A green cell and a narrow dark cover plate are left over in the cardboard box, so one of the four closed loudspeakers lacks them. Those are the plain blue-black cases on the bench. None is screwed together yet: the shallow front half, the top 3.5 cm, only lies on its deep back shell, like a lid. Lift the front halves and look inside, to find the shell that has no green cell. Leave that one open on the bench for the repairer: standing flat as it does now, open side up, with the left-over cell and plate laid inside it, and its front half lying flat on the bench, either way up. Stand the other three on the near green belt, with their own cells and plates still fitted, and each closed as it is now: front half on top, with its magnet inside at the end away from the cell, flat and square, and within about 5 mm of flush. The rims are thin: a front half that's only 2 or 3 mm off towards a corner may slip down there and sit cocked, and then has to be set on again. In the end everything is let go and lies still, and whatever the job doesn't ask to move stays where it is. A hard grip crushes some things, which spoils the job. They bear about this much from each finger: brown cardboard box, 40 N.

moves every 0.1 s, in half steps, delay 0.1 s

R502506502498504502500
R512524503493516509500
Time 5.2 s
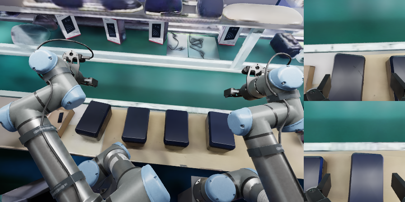C555 R602658363504590544599500490087 L421656379504589546599501489088

R525548506485532517500
R541574507478550526500
R552594504473564532500
R564610499469576537500
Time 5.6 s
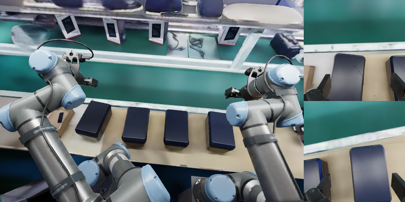C555 R607667364502594534594510468087 L421656379504589546599501489088

R574618492465586541500
R579624483466594543500
R582624475464598545500
R579620465466596543500
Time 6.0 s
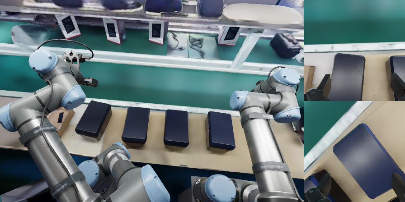C555 R620688362490598515559518421087 L421656379504589546599501489088

R573608462468592543500
R563596461471584539500
R553580465475572532500
R540560471480554524500
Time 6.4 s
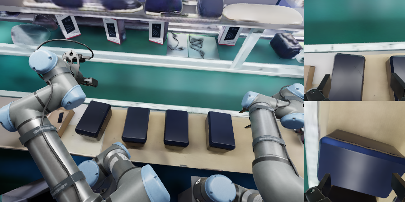C555 R633708355470595507503508400087 L421656379504589546599501489088

R524536480487532515500
R511516491495514506500
R504504500
hold
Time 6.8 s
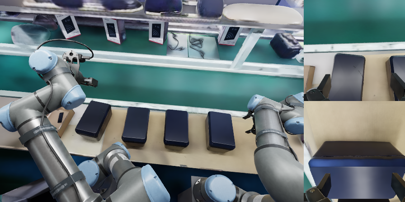C555 R637714351463593506483499401087 L421656379504589546599501489088

hold
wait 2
L504500504500498498500
L509500509500496496500
L513502515499494494500
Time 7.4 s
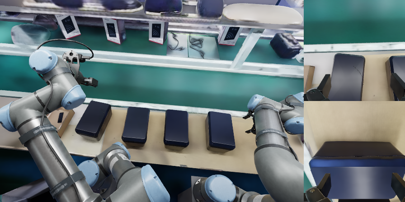C555 R638714352463593506483499402087 L422656380504589546599500490088

L518502519497494492500
L522502522497492488500
L528502528497490486500
L533504531497488484500
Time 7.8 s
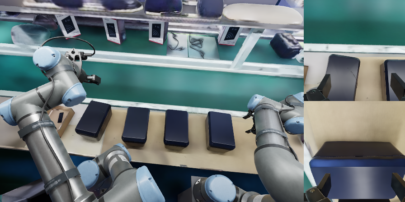C555 R638714352463593506483499402087 L425657383508589545600494494088

L541504535497486484500
L545506538494484482500
L554508542494484482500
L558512543492484481500
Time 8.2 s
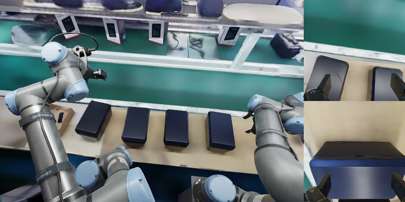C555 R638714352463593506483499402087 L433658390513589544599484504088

L566514543490482481500
L574514542488480479500
L582518543488478479500
L590520540486478477500
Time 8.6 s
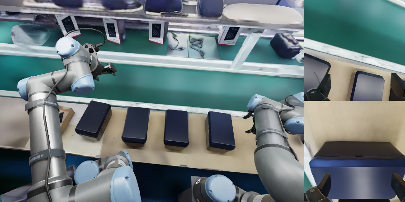C555 R638714352463593506483499402087 L445661397519590540595472517088

L598524540486478477500
L605526535484478479500
L613530532482476479500
L619532528480476482500
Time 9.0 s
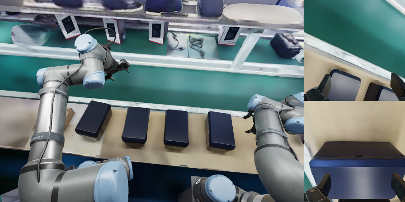C555 R638714352463593506483499402087 L463666404527590534586462533088

L624534523480476482500
L630538517478476482500
L635542509479474484500
L639544500477474484500
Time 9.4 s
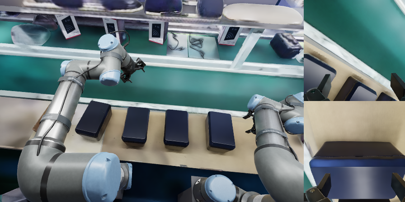C555 R638714352463593506483499402087 L486672408532591527575458551088

L642546492477474486500
L643548484475474488500
L646550475475476490500
L644552468475476492500
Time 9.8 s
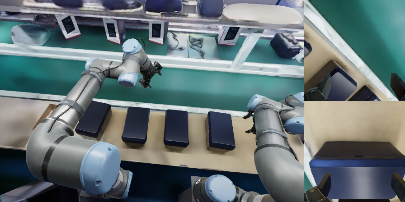C555 R638714352463593506483499402087 L512681406536591519562461569088

L641554460477476492500
L638556452477476494500
L634556444477476494500
L627556439478478496500
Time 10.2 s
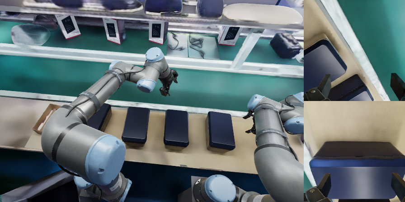C555 R638714352463593506483499402087 L537691398538592511548470582088

L621554433478478498500
L615554432480480500500
L608552431480480500500
L600552427482482500500
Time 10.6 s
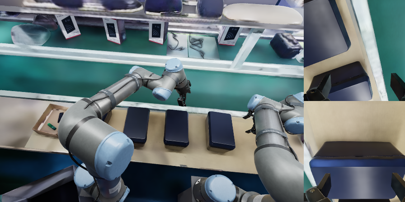C555 R638714352463593506483499402087 L559701386538592503536482591088

L590548428482482502500
L582544429484484501500
L573540436486484501500
L563538438488488501500
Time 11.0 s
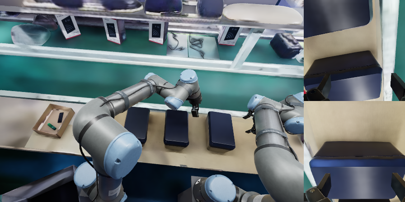C555 R638714352463593506483499402087 L575710373538593498526492596088

L554534445490490503500
L544528454492492503500
L535522463494492501500
L524516474496494500500
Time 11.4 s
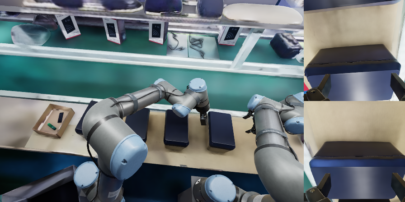C555 R638714352463593506483499402087 L585716363537593494519499598088

L515510483
L505506492
hold
hold
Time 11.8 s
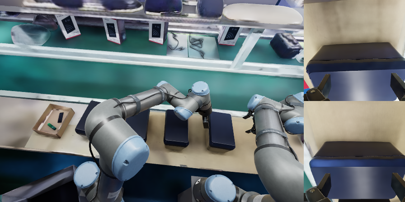C555 R638714352463593506483500402087 L587717361537593494518500598088

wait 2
R498512498500500500460 L504512500
R498522498500500500460 L506524497
R496532498500500500460 L506534497
R498532498500500500460 L504536496498498500500
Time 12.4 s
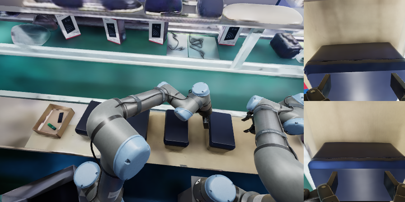C555 R637716352463593506483500401061 L588720361537593494518499598088

R496532498500500502460 L504534496
R498532498500500502460 L506534496
R498530498500500500467 L506534496
R498522496500500500483 L504526496
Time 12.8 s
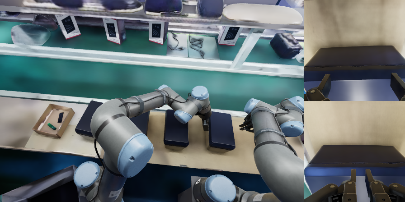C555 R637722352463593506483500401011 L589726360537593494517500599088

R496522498500500500493 L502524498
R496522502 L504524500
R496526502 L504528502
R494522503 L504524500
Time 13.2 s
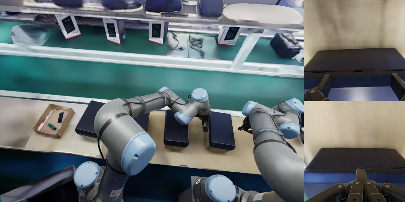C555 R636726352463593506483500401000 L590730360537593494517500599088

R494520503 L502522500
R494518503 L502520500
R498512500 L500514500
R496512500 L502512498
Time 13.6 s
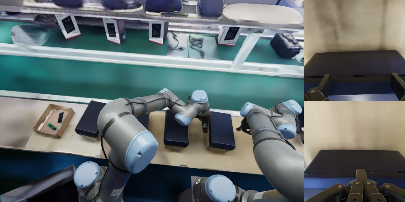C555 R636729352463593506483500401000 L590733361537593494517500599088

R496512500 L502512498
R496514500 L502516498
R496512498 L502514498
R496512498 L502514498
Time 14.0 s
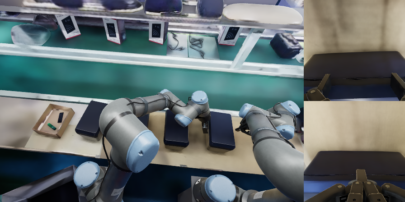C555 R635731352463593506483500401000 L591735361537593494517500599088

R496510498 L500510498
R498508500 L500510498
R498508500 L500510498
R496508500 L502510498
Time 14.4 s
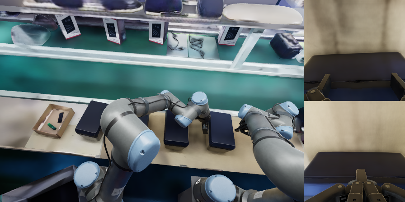C555 R635733352463593506483500401000 L591737360537593494517500599088

R496508498 L500508498
R496506498 L500508498
R498506498 L500508500
R498506500 L500508498
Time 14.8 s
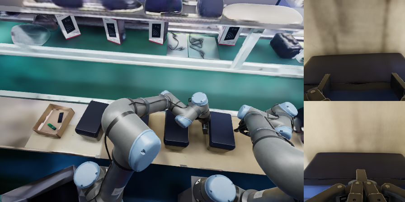C555 R635734352463593506483500401000 L591738360537593494517500599088

R496504500 L502506498
R494504501 L504502498
R494502501 L504502498
R496500500
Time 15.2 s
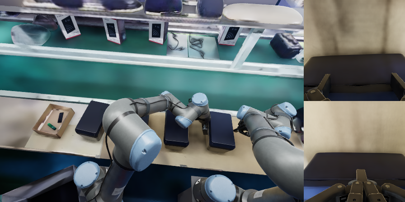C555 R634735353463593506483500401000 L592739360537593494517500599088

R494498501 L504502498
R494500499 L504500500
R494500499 L506500499
hold
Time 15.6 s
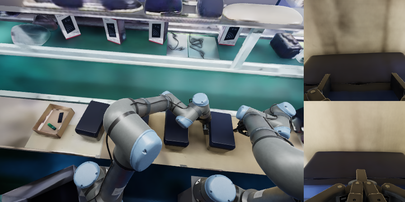C555 R633735353463593506483500401000 L593739360537593494517500599088

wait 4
R498500500 L502498498
R496500500
R496496500 L502494498
R496490500 L502490498
R496480500 L502478498
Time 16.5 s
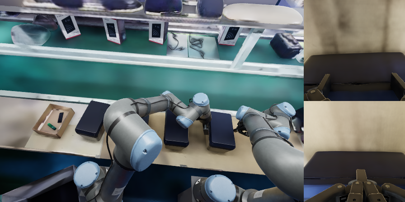C555 R633734353463593506483500401000 L593739360537593494517500599088

R498470502 L504466500
R498466502 L504460500
R498464502 L504460500
R498466500 L504460500
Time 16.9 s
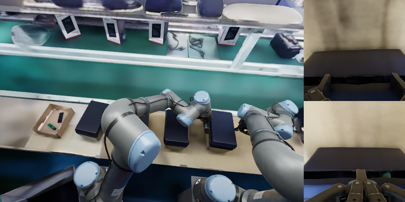C555 R633730353463593506483500401000 L593734360536593493516501599088

R498464502 L504458500
R498466502 L504458500
R498466502 L504460500
R498466500 L502462498
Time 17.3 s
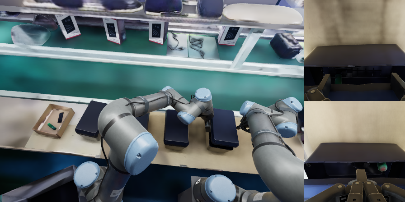C555 R633724353463593506483500401000 L593728360536593493516501599088

R498466500 L502460498
R498474500 L502468498
R498486502 L504480500
R498494502 L504490500
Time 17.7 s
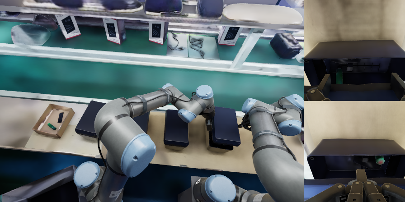C555 R633719353463593506483500401000 L593723360536593493516500599088

L504492500
L504494500
L502494498
L502494498
L502494498
L502494498
L502494498
L502494498
L502494498
L502494498
L502494498
R498510500 L502506498
R498522500 L504518498
R498534500 L504530498
R498534500 L502534498
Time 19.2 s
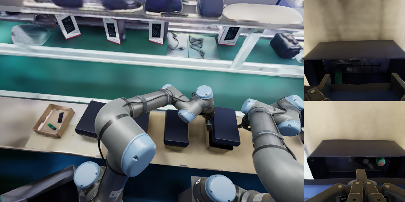C555 R633721353463593506483500401000 L593725360537593494516500599088

R496534500 L502532498
R496534500 L502532498
R496522500 L502520498
R496522500 L502520498
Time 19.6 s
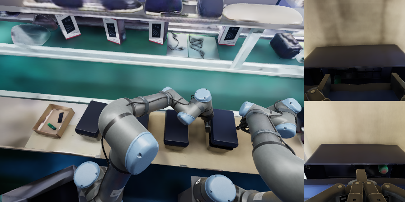C555 R633726353463593506483500401000 L593731360537593494516500599088

R496524500 L502522498
R496532500 L502530498
R496528500 L502526498
R496524500 L502522498
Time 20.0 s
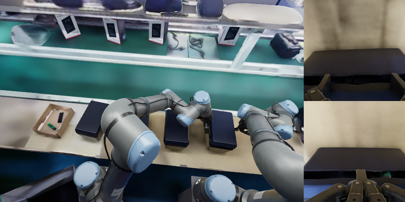C555 R633731353463593506483500401000 L593735360537593494516500599088

R496518500 L502516498
R496514500 L502512498
R498508500 L502506498
R500506500 L500506500
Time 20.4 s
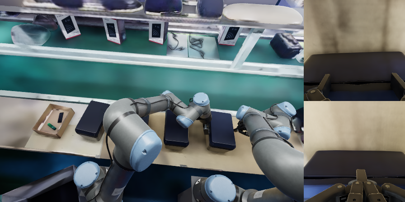C555 R633734353463593506483500401000 L593738360537593494516500599088

R502504500 L498502500
R504502500 L496502500
R508502499 L490502501
R514502499 L486502503
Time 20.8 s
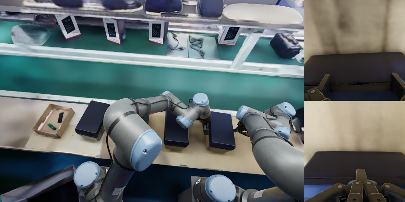C555 R633735353463593506483500401000 L592739360537593493517500599088

R510514495 L488512499
R505524492500502500500 L494522497500498500500
R499534494 L499530494
R498534496 L502534496
